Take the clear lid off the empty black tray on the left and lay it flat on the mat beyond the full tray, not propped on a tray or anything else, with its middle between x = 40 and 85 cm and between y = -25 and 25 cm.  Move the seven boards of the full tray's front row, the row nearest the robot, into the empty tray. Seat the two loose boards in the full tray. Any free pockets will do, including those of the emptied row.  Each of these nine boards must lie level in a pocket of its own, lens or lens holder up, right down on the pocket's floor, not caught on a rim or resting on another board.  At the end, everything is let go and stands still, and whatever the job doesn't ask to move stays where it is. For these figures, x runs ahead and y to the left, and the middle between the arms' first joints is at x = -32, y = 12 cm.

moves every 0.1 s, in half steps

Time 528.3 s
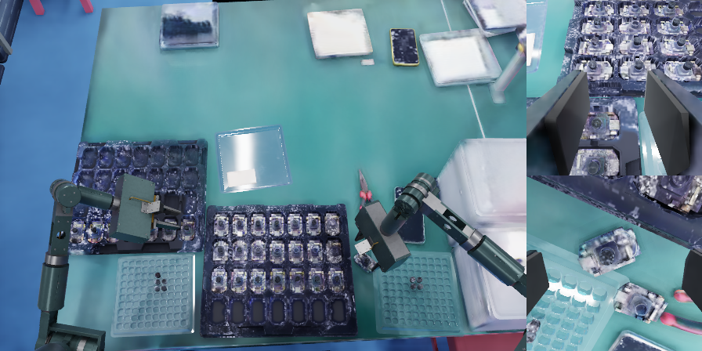C563 R569792345491600497460498591080e646730300 L446773360575566502503500400031e386762282

R506504494e506492498
hold
hold
hold
hold
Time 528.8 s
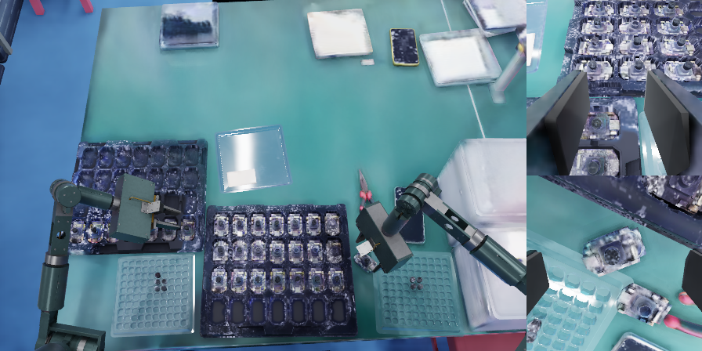C563 R570792344490599496458500591080e647729299 L446773360575566502503500400031e386762282

R502512500500500500460
R504524500500500500460
R502520498500500500473
R502518498500500500487
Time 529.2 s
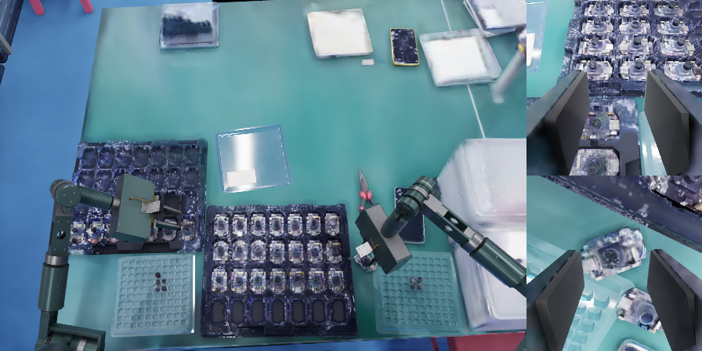C563 R570795344489599496458499591036e647730298 L446773360575566502503500400031e386762282

R502520500500500500495
R502524498
R502524498
R502524498
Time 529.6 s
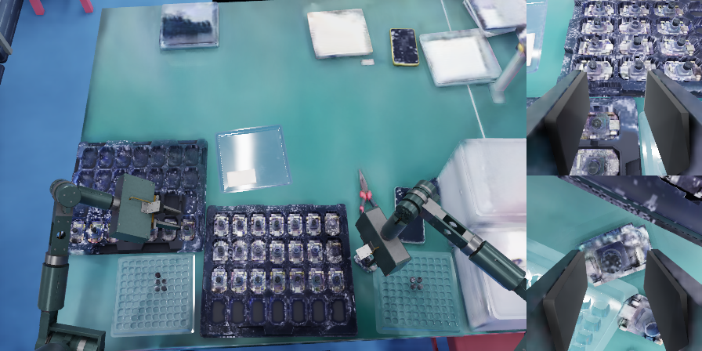C563 R571800344490599496458499591033e647731297 L446773360575566502503500400031e386762282

R502522498
R500512498
R500512498
R500516500
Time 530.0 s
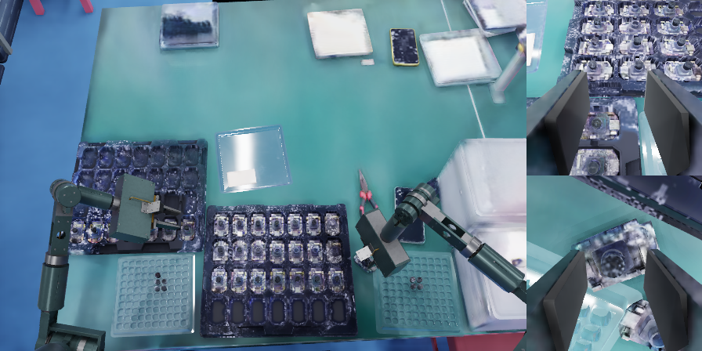C563 R571804344490599496458499591033e647732296 L446773360575566502503500400031e386762282

R500516500
R500510500
R500508498
R500504498500500500476
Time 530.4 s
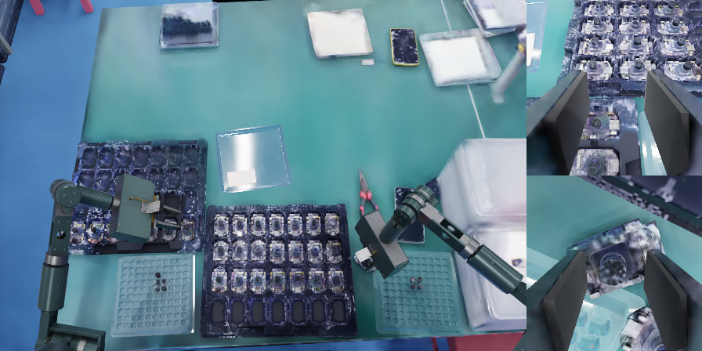C563 R571806344490599496458499591025e647733296 L446773360575566502503500400031e386762282

R500502500500500500476
R500500500500500500493
R500500500500500500495
R500500500500500500495
R500500498500500500495
R500488500500500500504
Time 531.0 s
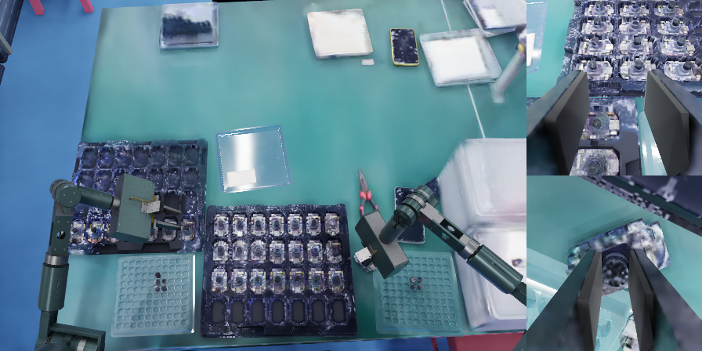C563 R571806344490599496458499591015e647733296 L446773360575566502503500400031e386762282

R502476502
R502476502
R500476502
R500474502
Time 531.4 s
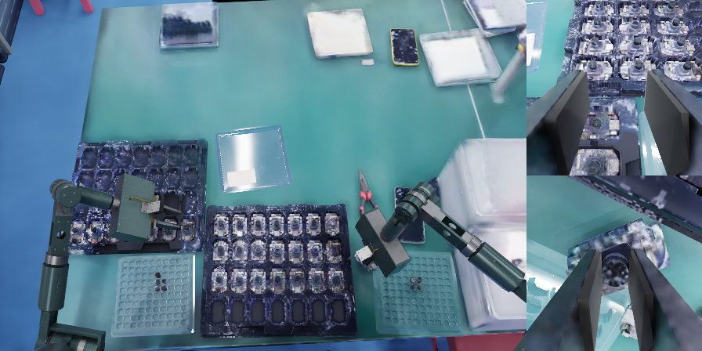C563 R571801344490599496457499590015e647732297 L446773360575566502503500400031e386762282

R500480502
R500492500
hold
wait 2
R494498498500504500500e496502502
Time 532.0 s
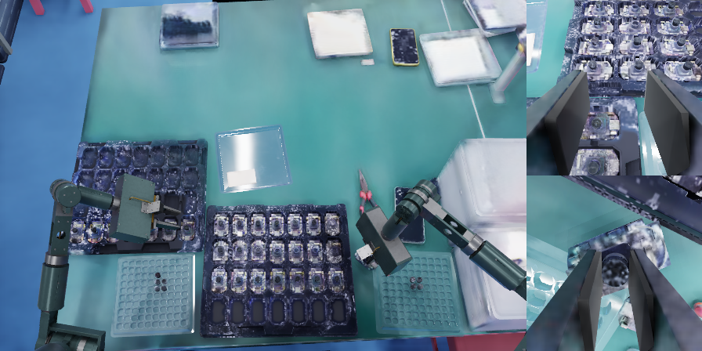C563 R571799344490599496458499591015e647731297 L446773360575566502503500400031e386762282

R477488487498508500500e488508505
R457474476498514500500e477516511
R444464467500520500500e469522512
R436458460500522500500e461526514
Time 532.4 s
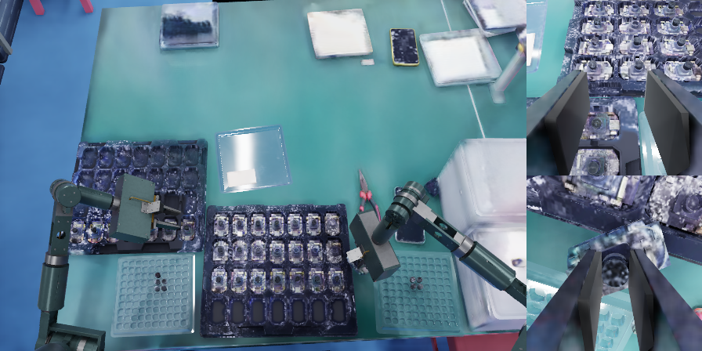C563 R562793338490599496470501596015e643734300 L446773360575566502503500400031e386762282

R438454459500524500500e457526516
R444456461502526502500e461524512
R454460465502522502500e465522510
R465468472502518500500e469516508
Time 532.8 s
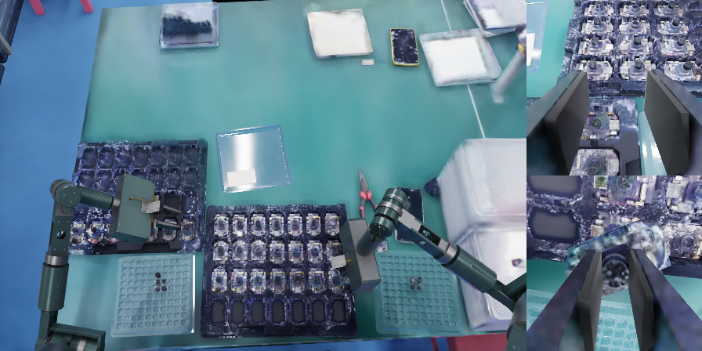C563 R552784330490599499488500599015e635739302 L446773360575566502503500400031e386762282

R479480485502510502500e482510505
R490492495e494504502
hold
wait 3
R494506496500504498500e492506500
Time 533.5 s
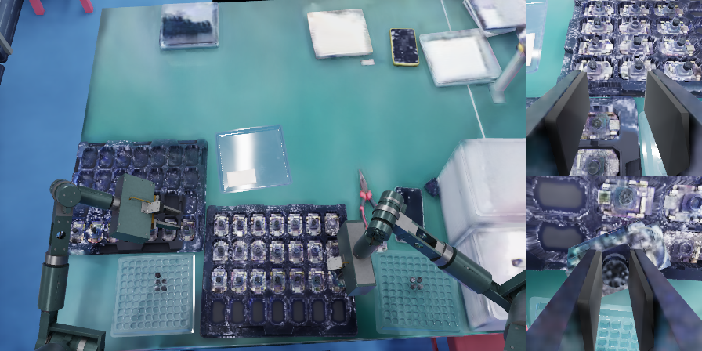C563 R550782329489599500492499600015e632741302 L446773360575566502503500400031e386762282

R477524483500512498500e474524495
R454542467498522498500e455544485
R435552452498530498500e435558478
R423550444500534500500e426564470
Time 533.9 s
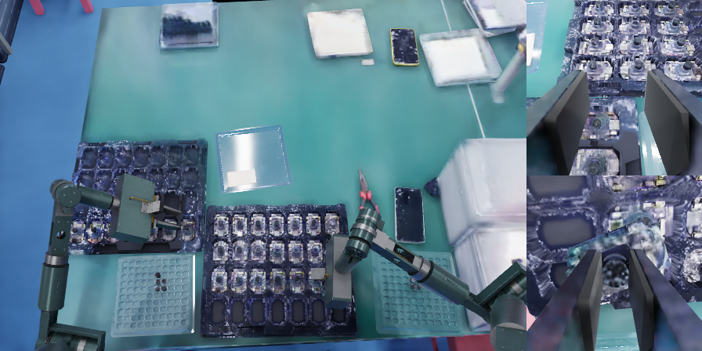C563 R541790324491600502508499600015e624748300 L446773360575566502503500400031e386762282

R417544437500534502500e422560464
R421534440500532502500e424552464
R435522448500526504500e438540467
R458510468500514504500e463524478
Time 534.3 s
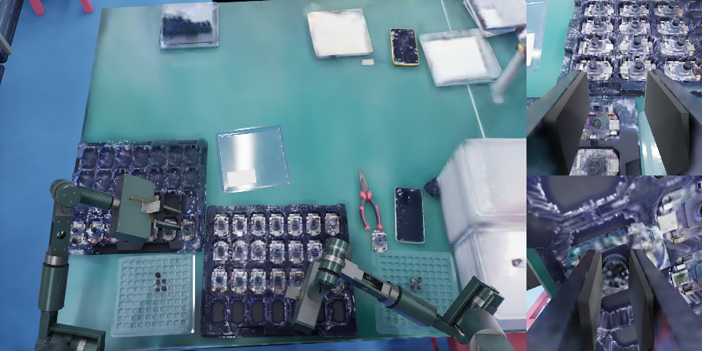C563 R525798311490599504533499594015e609759293 L446773360575566502503500400031e386762282

R485502485e484508491
R496500496
hold
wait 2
R500508504500502500500
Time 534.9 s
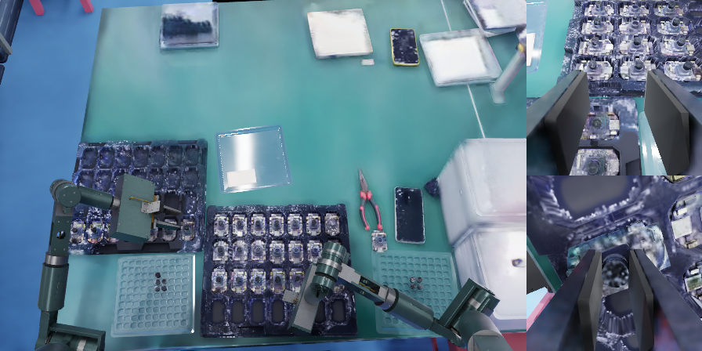C563 R524798310490599504534499594015e608760292 L446773360575566502503500400031e386762282

R500516506498504500500
R500518502
R500518500
R500520498e516492507
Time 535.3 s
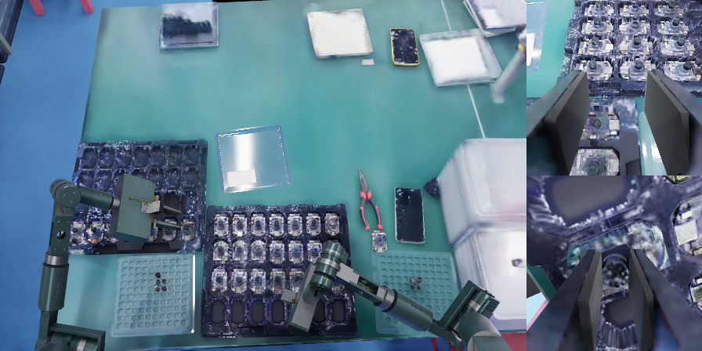C563 R523801311490599504536500593015e608761290 L446773360575566502503500400031e386762282

R500518498e515490511
R504510502
R502506500
R500506500
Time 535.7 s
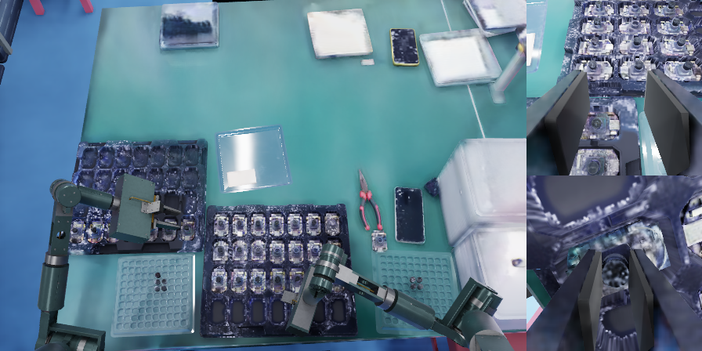C563 R524804311490599504535500594015e610760292 L446773360575566502503500400031e386762282

R500504500500500500517
R500502500500500500517e506494508
R500500500500500500506e506494508
hold
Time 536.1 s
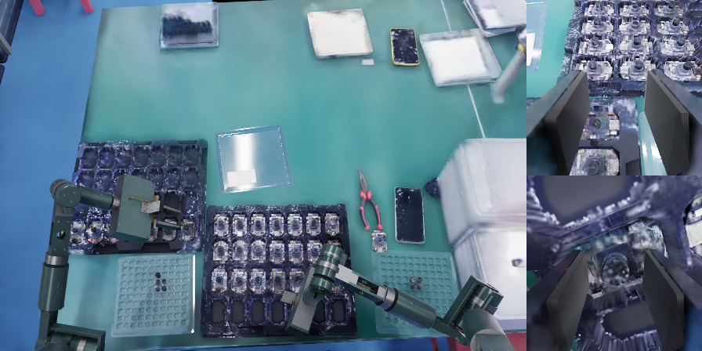C563 R523805311490599504535500594032e610759292 L446773360575566502503500400031e386762282

hold
hold
R500488498
R500476498
R498480500
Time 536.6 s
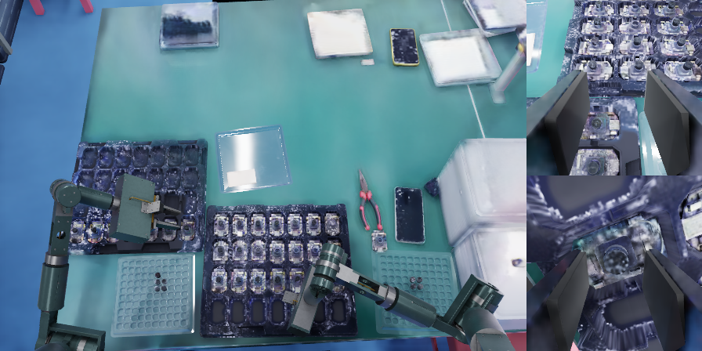C563 R524802310490599504535500594032e610759294 L446773360575566502503500400031e386762282

R498480500
R498474500e501482526
R496480500e503480526
R500492502
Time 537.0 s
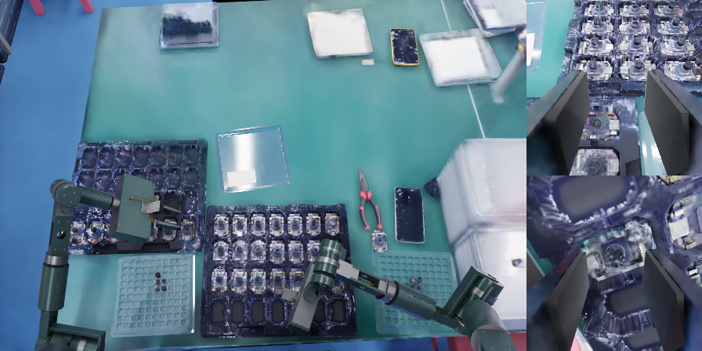C563 R524798311490599504536500593032e610756297 L446773360575566502503500400031e386762282

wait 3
R502500504e502500498
R507500514500496500500e504500498
R513500527e506502496
R520500539500496498500e508502494
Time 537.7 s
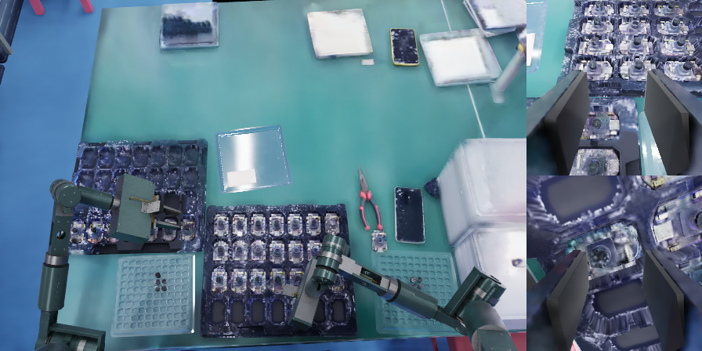C563 R525797315490599504533500594032e610756297 L446773360575566502503500400031e386762282

R527502550500492498500e508504492
R535502560500492500500e513504489
R545502565500492498500e515504489
R554502567500490498500e515504491
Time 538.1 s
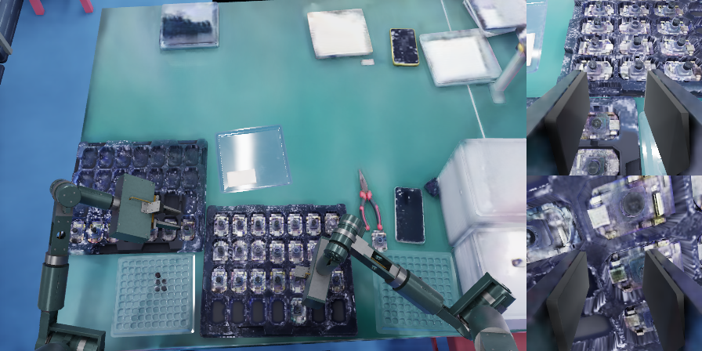C563 R533798327490599503525499597032e613757295 L446773360575566502503500400031e386762282

R562502572498488498500e517504489
R572502570498488498500e517504489
R574500566500488500500e519504487
R581500563498488500500e519502489
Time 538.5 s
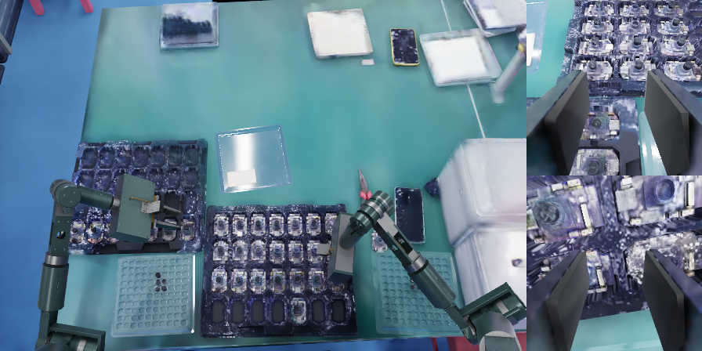C563 R546798341491600502517499599032e616758293 L446773360575566502503500400031e386762282

R587500559498488500500e519502489
R585500555500490500500e519502489
R584500545500490500500e519500491
R582500539498490502500e519500491
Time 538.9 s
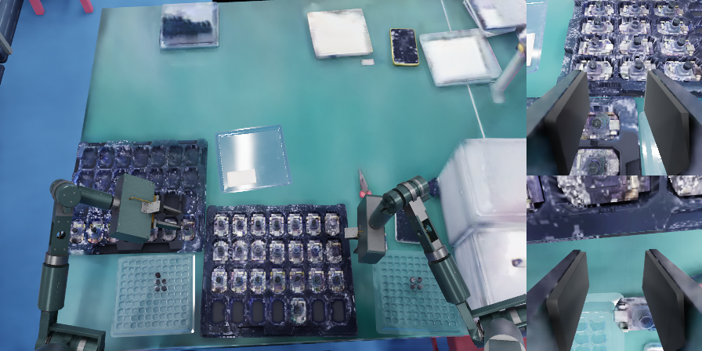C563 R567798353491600500506500600032e620758290 L446773360575566502503500400031e386762282

R574498532498490502500e516500493
R565498524500492500500e514500493
R553498517500494500500e512500493
R539498512e508500494
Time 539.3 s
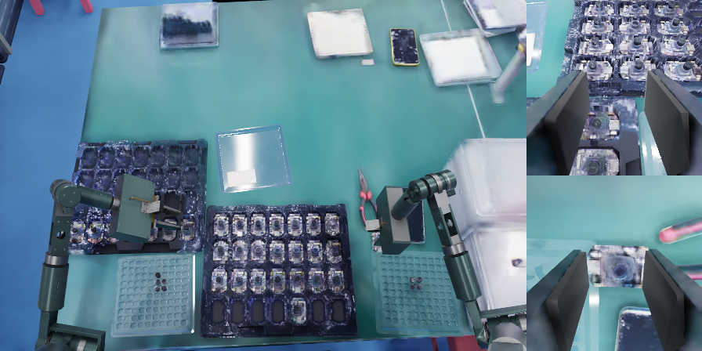C563 R579797358490600499500501600032e623758289 L446773360575566502503500400031e386762282

R524500507500498500500e506500496
R508500502e502500496
hold
hold
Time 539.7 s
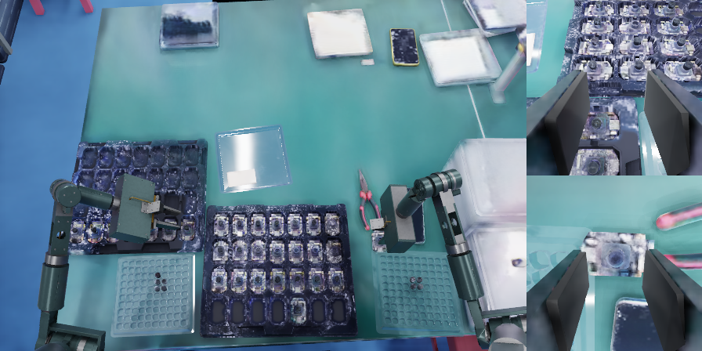C563 R581797358490600499499501600032e623758289 L446773360575566502503500400031e386762282

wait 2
R502512500
R504524500
R502520498
R502518498
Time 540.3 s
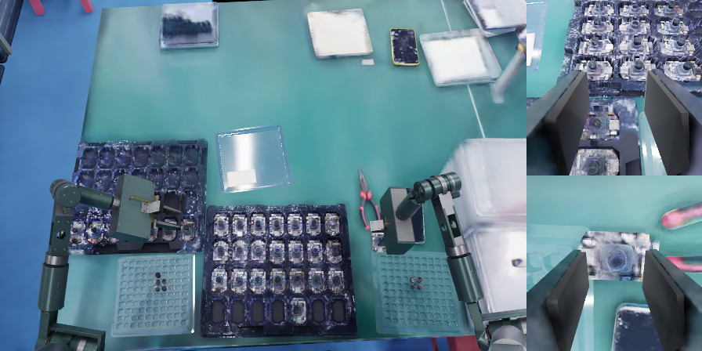C563 R582801358490600499499501600032e623759288 L446773360575566502503500400031e386762282

R502522498
R500524498
R496524498
R498514498
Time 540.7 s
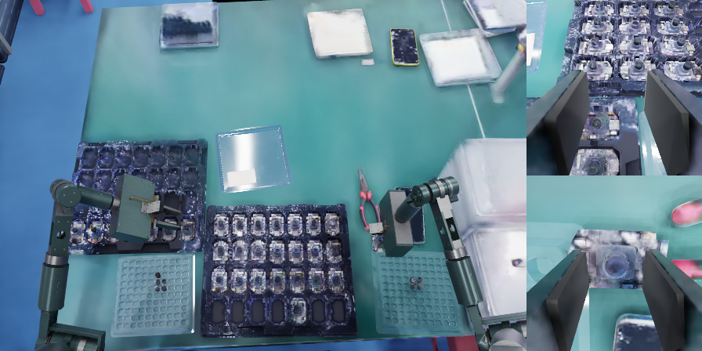C563 R582805358491600499499501600032e624760286 L446773360575566502503500400031e386762282

R500508498
R500506500
R500504500500500500478
R498502500500500500478
